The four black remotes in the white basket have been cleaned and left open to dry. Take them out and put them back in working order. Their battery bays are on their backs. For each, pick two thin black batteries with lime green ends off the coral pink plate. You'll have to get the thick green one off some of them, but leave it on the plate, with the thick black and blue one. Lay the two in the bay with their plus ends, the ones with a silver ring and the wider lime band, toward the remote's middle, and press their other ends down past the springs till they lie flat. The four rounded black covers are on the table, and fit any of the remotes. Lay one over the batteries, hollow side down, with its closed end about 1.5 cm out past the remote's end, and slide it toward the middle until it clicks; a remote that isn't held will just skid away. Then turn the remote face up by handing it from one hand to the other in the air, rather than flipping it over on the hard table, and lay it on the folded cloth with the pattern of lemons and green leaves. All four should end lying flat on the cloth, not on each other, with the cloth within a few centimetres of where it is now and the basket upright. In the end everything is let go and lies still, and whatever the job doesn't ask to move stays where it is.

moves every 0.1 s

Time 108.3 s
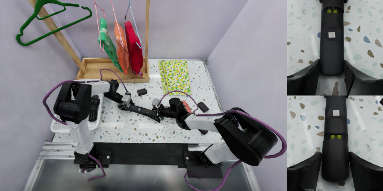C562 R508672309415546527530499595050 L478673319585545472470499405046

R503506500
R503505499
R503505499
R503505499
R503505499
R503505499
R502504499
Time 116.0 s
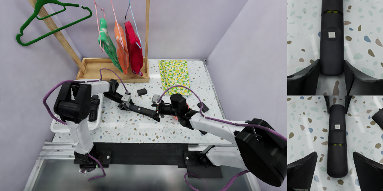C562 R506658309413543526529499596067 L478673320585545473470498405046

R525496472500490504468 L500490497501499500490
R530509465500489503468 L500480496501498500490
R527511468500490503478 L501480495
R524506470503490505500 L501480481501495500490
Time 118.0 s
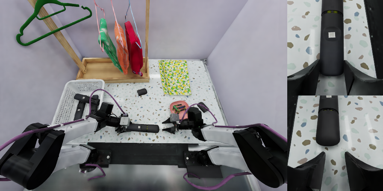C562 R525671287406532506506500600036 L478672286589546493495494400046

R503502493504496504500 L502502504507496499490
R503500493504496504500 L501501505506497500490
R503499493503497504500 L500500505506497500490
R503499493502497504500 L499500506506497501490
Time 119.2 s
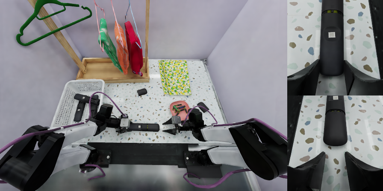C562 R526671285404528503502497600036 L478673287589546498498499400046

hold
hold
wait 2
R497501501
R493502501498500499500
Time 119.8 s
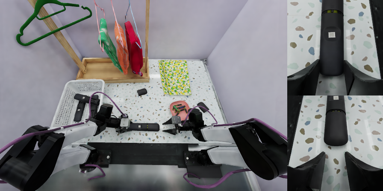C562 R526671286404528503502497600036 L478673287589546498498500400046

R491503502497500498500
R489504502496500498500
R490502504498501498500
R490500507
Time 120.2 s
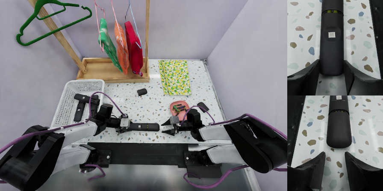C562 R524673284404528501501501600036 L478673287589546498498500400046

R490498509
R490498508
R490499507
R492499507
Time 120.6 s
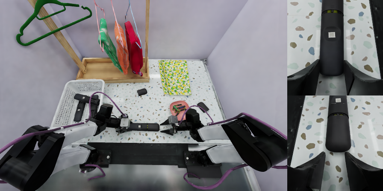C562 R522672285404528501501500600036 L478673287589546498498500400046

R494499507
R495500507
R496500506
R496500506
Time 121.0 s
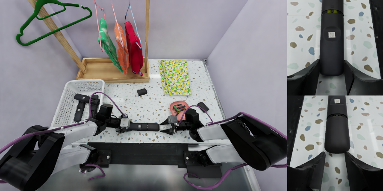C562 R521672285404528502502500600036 L478673287589546498498500400046

R496500505
R497500505
R497499506
R498499506
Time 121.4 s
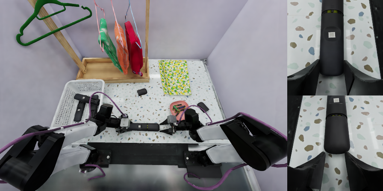C562 R521673285405530503503501600036 L478673287589546498498500400046

R498498505
R499498503
hold
hold
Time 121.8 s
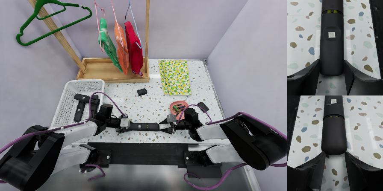C562 R521672287405530503503500600036 L478673287589546498499500400046

hold
R495497499501497501500 L502499498499502499490
R489494499503495503500 L504498496499503498490
R485488497505492505500 L507496492499505496490
R481482497508489508500 L511494488499508495490
R477476495510486510500 L515491485498510493490
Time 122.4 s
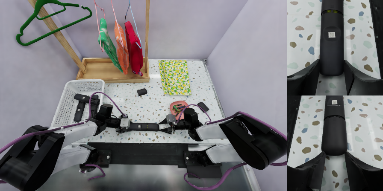C562 R520672286405530502502500600036 L478673287589546499499499400046

R472469494513483513500 L518489481498513490490
R470466493515481514500 L520487478498514489490
R467462491516479516500 L522486476497515488490
R466460491517478517500 L523485474497516488490
R464457490518477518500 L524484473497517487490
R463455489519476519500 L525484471497518486490
R462453488519474519500 L526483470497519486490
R461451488520474520500 L527482469497520485490
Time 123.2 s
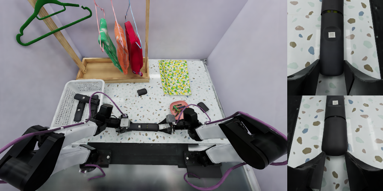C562 R519672286405530501501500600036 L478673287589546499499499400046

R460450487521473521500 L528482468496520485490
R460450486521473521500 L527482468496520485490
R460450486521473521500 L527482468496520485490
R460450487521473521500 L527482468496520485490
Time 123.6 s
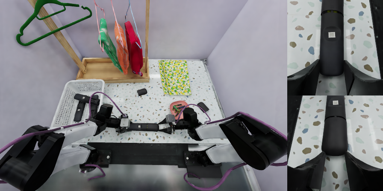C562 R519672286405530501501500600036 L478673287589546499499499400046

R460450487521473521500 L527482468496520485490
R465455489518477519500 L522485475497516488490
R469460491516480517500 L517489483498512491490
R500500500500500500500 L500500500500500500490
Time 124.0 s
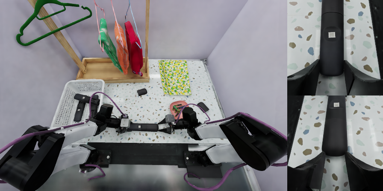C562 R518672286405530499499499600036 L478673287589546498498500400046

R500500500500500500500 L500500500
R497496498 L503498496
R496495498 L504498495
R497495498 L504498496
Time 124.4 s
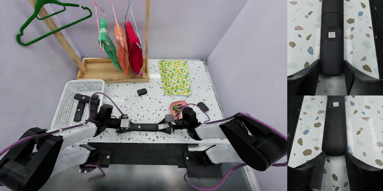C562 R518672286405530499499500600036 L478673287588547499499500400046

R497495498 L504499497
R497495498 L504499498
R497495498 L504499498
R497495498 L504499498
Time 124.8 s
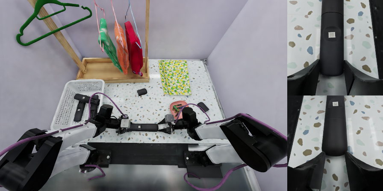C562 R518672286405531500500500600036 L478673286588547500500500400046

R506486498 L505489499498501497490
R515477498 L506479500496499495490
R515469500495503506500 L510472503491495491490
R514473499487507509500 L513467508487491487490
